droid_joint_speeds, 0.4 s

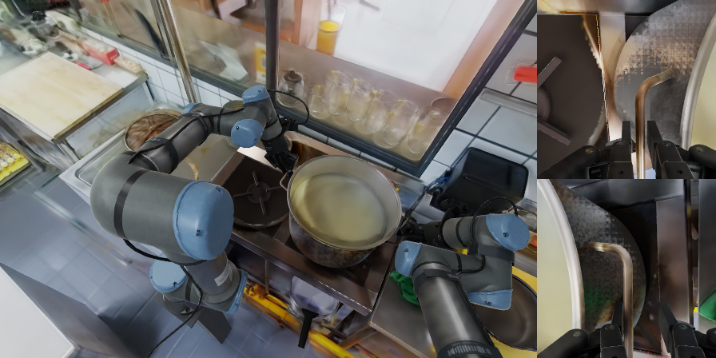R joints -74 -84 -128 -40 111 22, 455 -216 189, 19 42 -89, -1 -90 -43, 32. L joints -73 -89 -113 -76 67 19, 470 202 200, -1 -42 -91, -2 -91 42, 16. Camera -88 -62 1006, 50 31 -81, 53 -85 0

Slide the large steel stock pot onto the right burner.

[0.00, 0.00, 0.00, 0.00, 0.00, 0.00, 0.64, -0.01, 0.00, 0.00, 0.01, 0.00, -0.02, 0.82]
